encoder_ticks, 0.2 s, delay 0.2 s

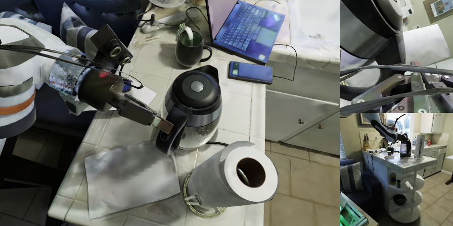R joints 11 23 -12 -94 -108 153 -121, 833 -49 548, 85 -47 -23, -4 -50 86, 0. Camera 834 -187 876, 2 45 -89, 100 -3 1
2168,2305,1908,979,817,3788,668,0

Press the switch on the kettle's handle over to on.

2168,2314,1909,982,797,3793,689,1
